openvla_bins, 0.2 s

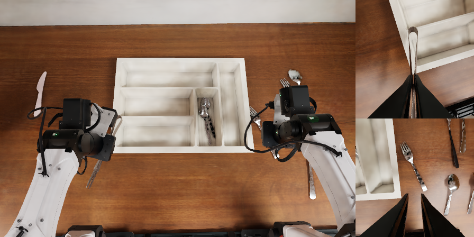R 270 52 819, 2 14 99, 100 3 -3, 25. L -200 73 808, 14 10 99, 96 23 -16, 9. Camera 886, 1 -37 -93

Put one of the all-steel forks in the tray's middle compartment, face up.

170 140 126 126 126 129 75 172 113 135 125 123 126 0
